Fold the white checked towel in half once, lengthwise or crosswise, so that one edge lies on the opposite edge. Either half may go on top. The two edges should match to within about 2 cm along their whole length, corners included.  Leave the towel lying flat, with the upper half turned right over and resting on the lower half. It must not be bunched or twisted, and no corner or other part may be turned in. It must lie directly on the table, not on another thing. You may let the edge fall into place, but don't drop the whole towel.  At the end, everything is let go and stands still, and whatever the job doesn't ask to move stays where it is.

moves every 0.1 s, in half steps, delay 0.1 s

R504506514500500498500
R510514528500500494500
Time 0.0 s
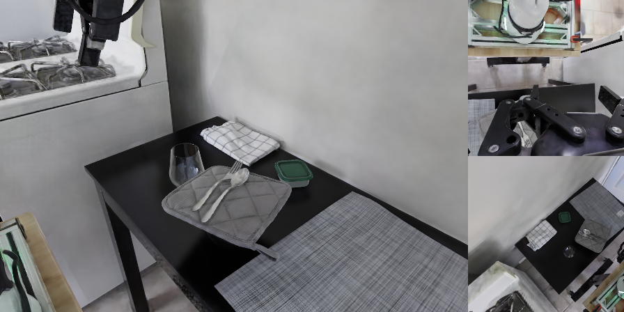C534 R448531349461592500438474574085e383469275

R520528556498498490495
R526538578498498486495
R531552610496498482492
R537560630496500480500
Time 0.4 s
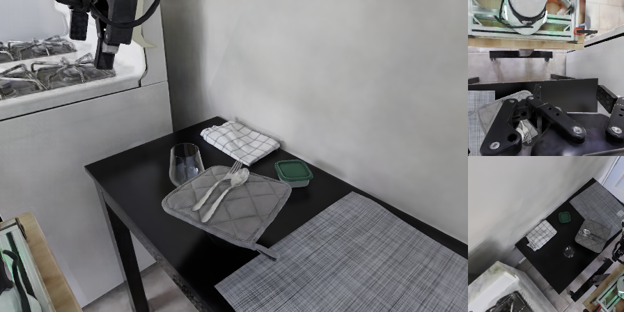C534 R452535357468595499435479573080e386466279

R541566644494500478492
R545570648494500478500
R547568650494500478492
R551562652494500478500
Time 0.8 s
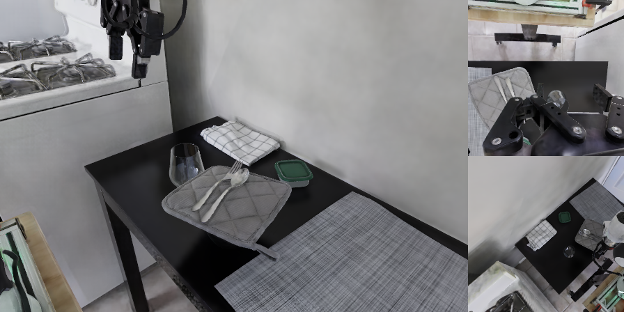C534 R457547377480598498432488573071e394461289

R555560652494500476492
R559560652492500476495
R559562654492500474492
R559562656492498474500
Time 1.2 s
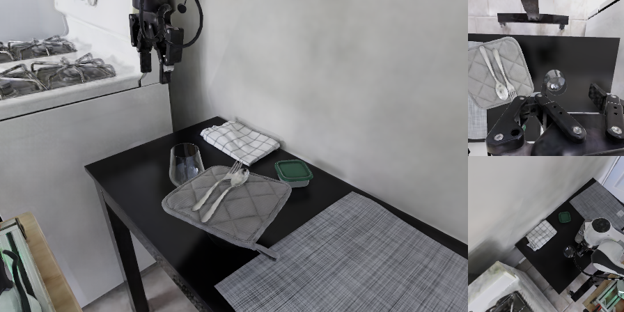C534 R464556398493600496431498572062e405458304

R559564658494498474492
R559566660494500476495
R559568660494500476492
R559568660496500476500
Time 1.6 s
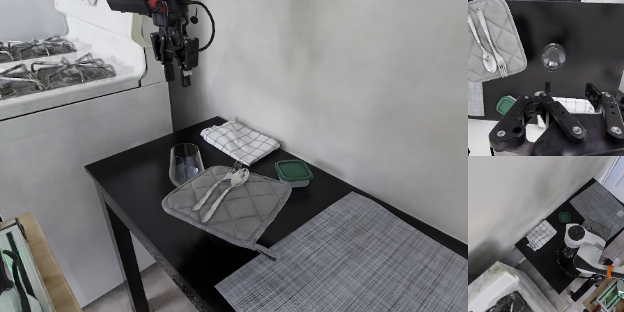C534 R472566418507600493430510571053e418459321

R557572660496500476493
R557576658496500476500
R555580654496500478493
R555584650498502480500
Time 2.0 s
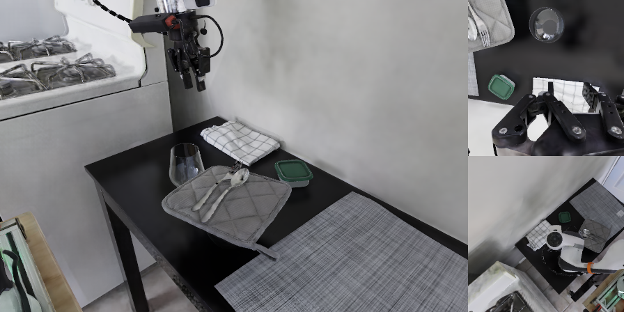C534 R478577438519598491430520569045e430467338

R555590646498502480495
R557592642498502482500
R557596638498502482500
R555596634498502482500
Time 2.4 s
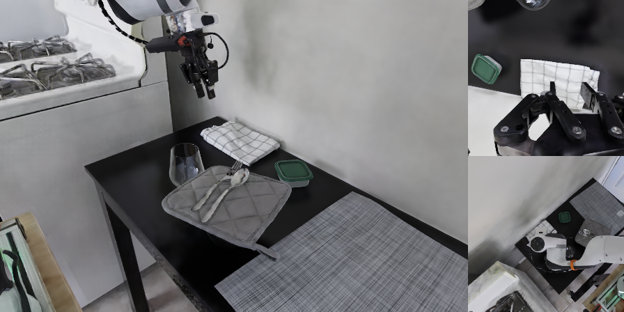C534 R484591456526596491431525568040e438480355

R553592626496502482500
R551586618496502482500
R545570602496504482495
R542558588496504484495
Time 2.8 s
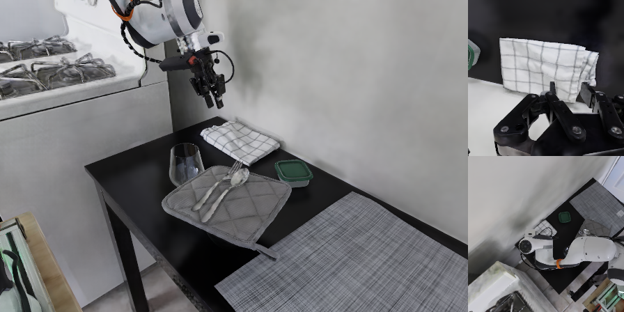C534 R489605472532594491432529568039e441496368

R536538568496504486500
R530522552498504488500
R524506534498502490500
R520496520498502492500
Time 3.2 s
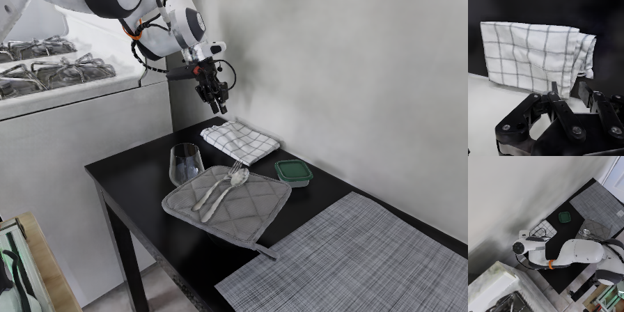C534 R491612479535593491434532568035e441508375

R516490512496502492500
R514488506496502494500
R512488504496502494500
R510490504496502494500
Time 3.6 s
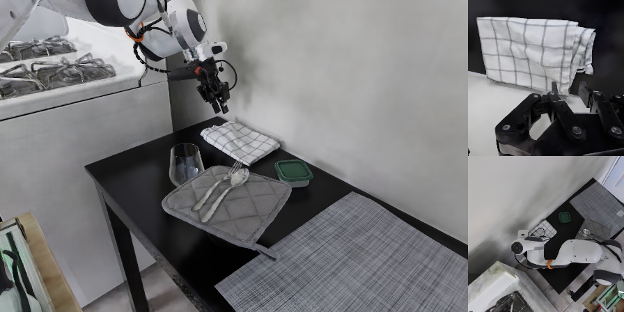C534 R492611480536593490435532569035e441510376

R508494504496500494500
R506498504
hold
hold
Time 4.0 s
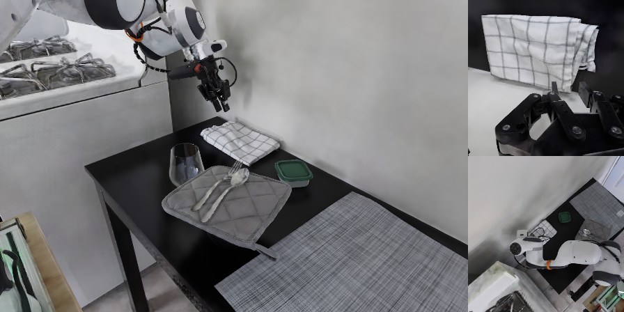C534 R493610481538592489436535568035e440511377

hold
hold
hold
hold
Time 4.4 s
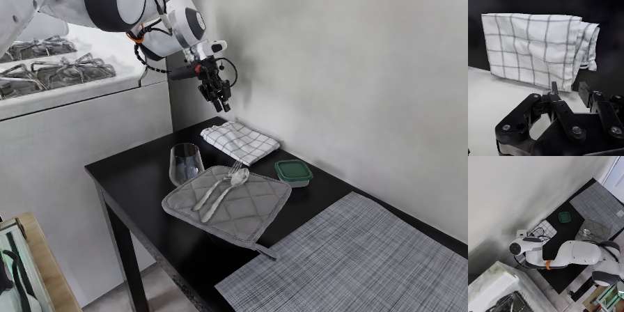C534 R494610481538592489436535568035e440512377

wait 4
R500516496
R502530494
R502540492
R502536494
R504534498
R502528504
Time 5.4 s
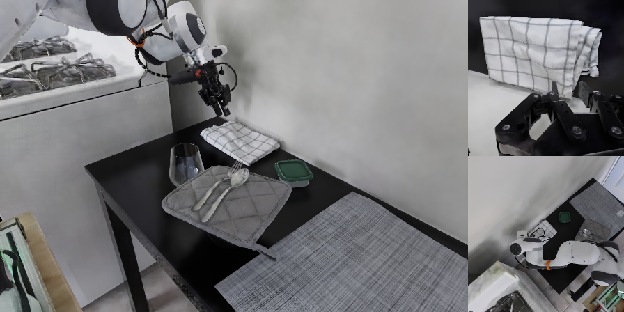C534 R494615479538592487436536567035e440514378

R504526506
R502522508506500500500
R504522508506502500500
R504524508506502500500
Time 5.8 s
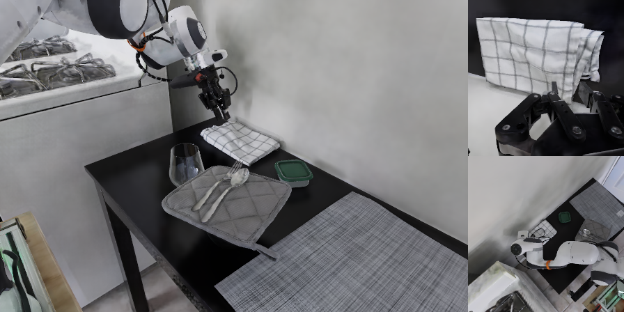C534 R494617479538592486435536567035e441515378

R504526510506502500500
R502524512508502500500
R502518512508502500500
R504512512508502500500
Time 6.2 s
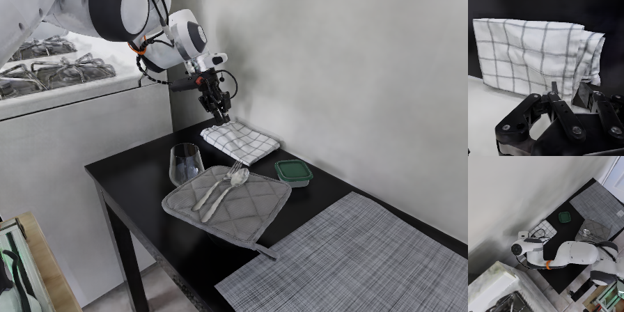C534 R494620479537592487435536567035e441516378

R504508512506502500500
R504508512506502498500
R502508512506502498465
R502506510506502500465
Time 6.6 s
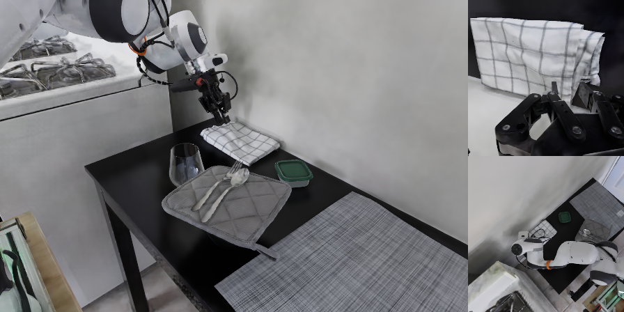C534 R494620479538592488435536567032e441516379

R502506506504502500468
R502502504502502500478
R502500502502500500488
R500500500500500500491
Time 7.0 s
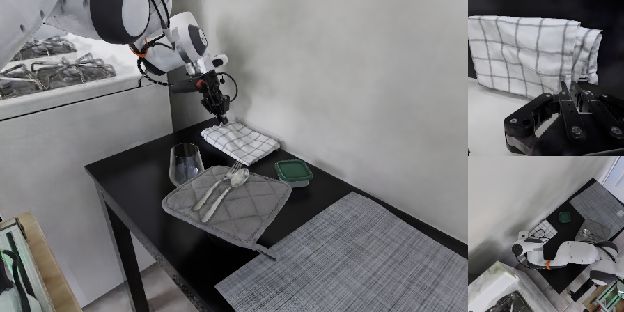C534 R494621480538592489436534569009e441517379

R500500500500500500491
R500500498500500500491
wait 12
R496488492502500502491
R494474484504500504491
R494460476508500508491
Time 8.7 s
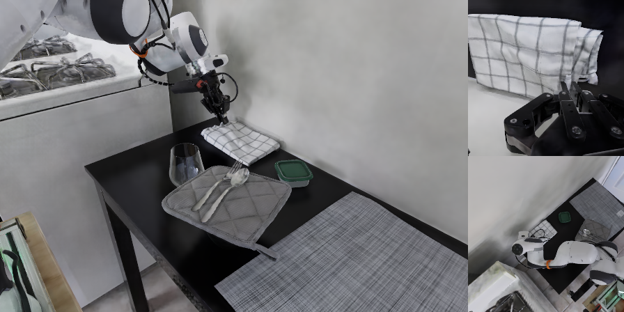C534 R494621480538592490436534569009e441516378

R494444468508500510491
R498432460510500514491
R502426454512500518491
R506426448514500522491
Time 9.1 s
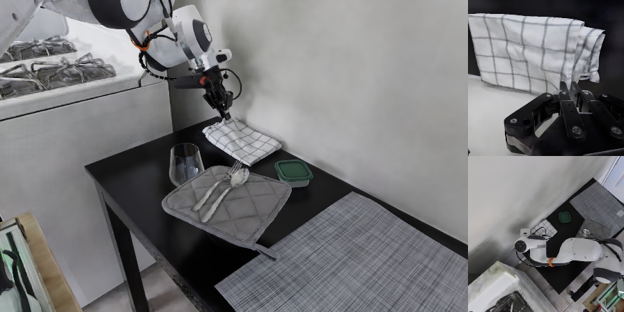C534 R497614478535594496435527571009e444508374

R508428444516498524491
R510436442516496524491
R510444442516496522491
R508452442514496520491
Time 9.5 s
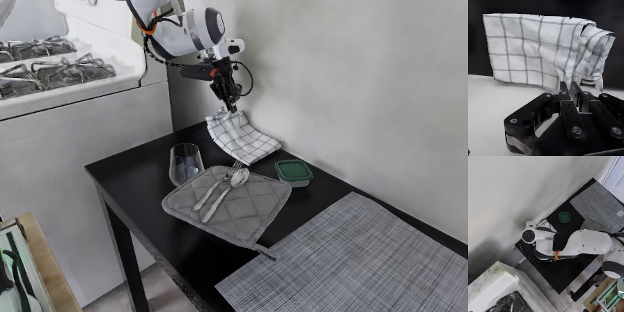C534 R502606473526596504434515574009e449498366

R508458444514496520491
R508464446514494520491
R510468446514494520491
R514474446514494518491
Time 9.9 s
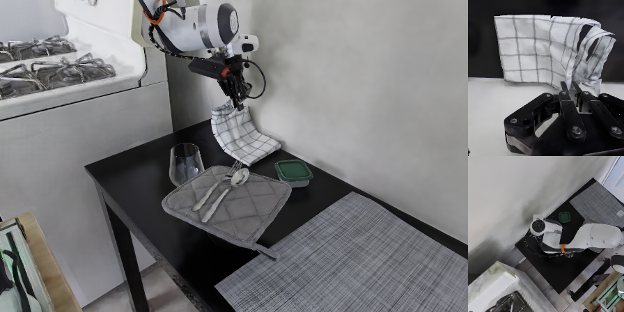C534 R507601466519598512433504574009e453491358

R514480448512496518491
R514486450512496520491
R514490454512494522491
R514494456512494522491
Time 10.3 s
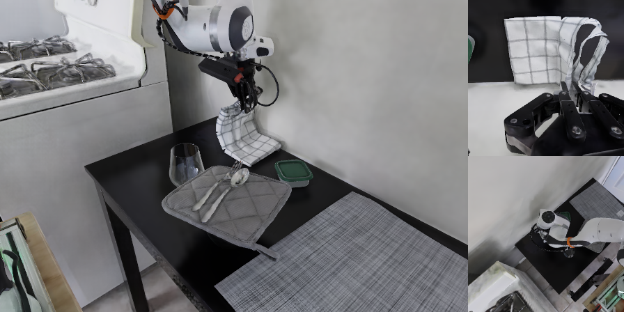C534 R512601460511598518433494574009e457488351

R518496458512494522491
R516500460512494522491
R516504464514494522491
R516512468514494522491
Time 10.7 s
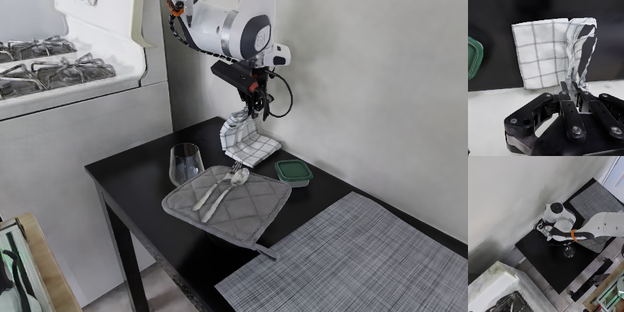C534 R517602453501597522434484573009e462488345

R516520472516494522491
R518528476518494522491
R518534478518494524491
R518538482520494524491
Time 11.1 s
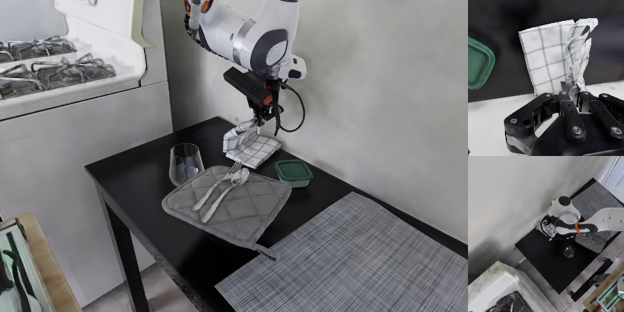C534 R521606446492596528436473572009e468490340

R516538486520494524491
R510526498518494518491
R510520506516494516491
R508516512516496514491
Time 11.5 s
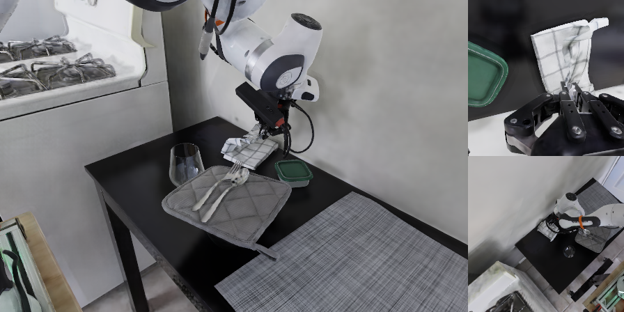C534 R524613441483593533438464569009e474495336

R508512516516496514491
R506508516514496512491
R508506516514496510491
R506506516514496510491
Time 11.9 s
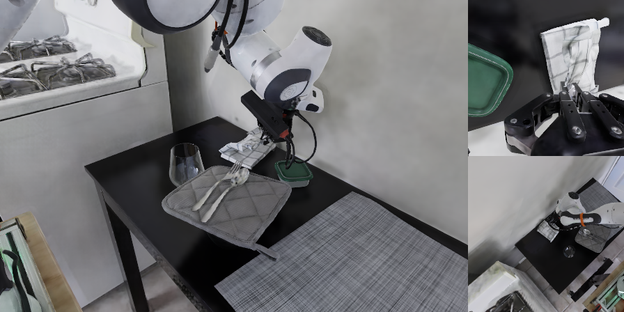C534 R524615441479591536439459568009e477498334

R506506516514496510491
R506506514514496510491
R508506514512498510491
R506502516510498508491
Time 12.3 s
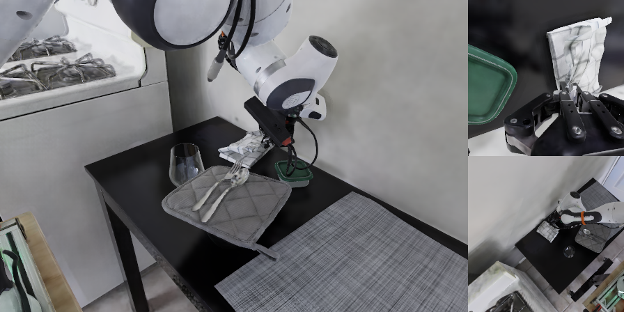C534 R525618440476589540440454566009e479501332

R504496518510498506491
R502490518508496504491
R502486518508496504491
R504486518508496502491
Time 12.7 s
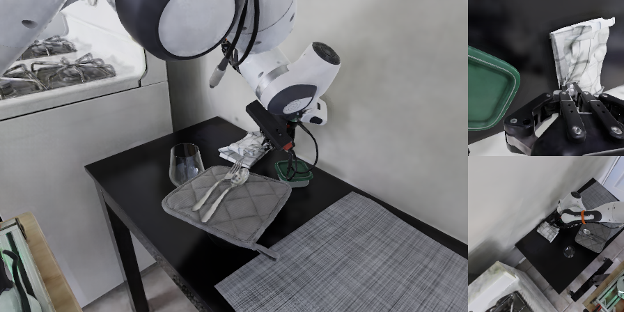C534 R525619440475588541441453566009e480502332

R504486516508496504491
R502490512506498504491
R500494508
hold
